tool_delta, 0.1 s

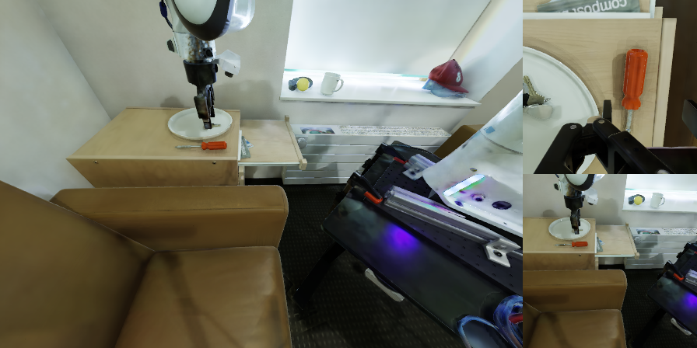R -148 269 486, 1 100 0, 6 0 -100, 71. Camera 424, 4 72 69, 100 -6 0

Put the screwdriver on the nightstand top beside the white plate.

done
